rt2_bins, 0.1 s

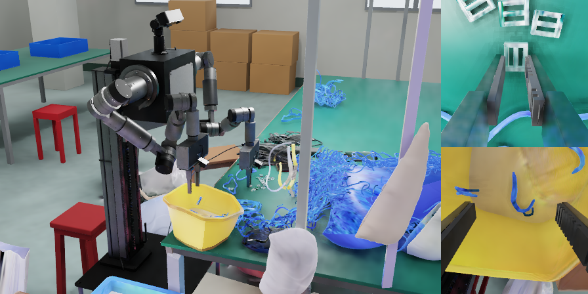R 241 -265 162, 0 0 -100, -6 -100 0, 55. L 330 125 21, 0 0 -100, 2 -100 0, 14. Camera 847 -1682 869, -32 88 -34, 94 34 0

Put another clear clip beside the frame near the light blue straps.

0 128 128 128 128 128 128 103 128 128 133 128 128 128 255
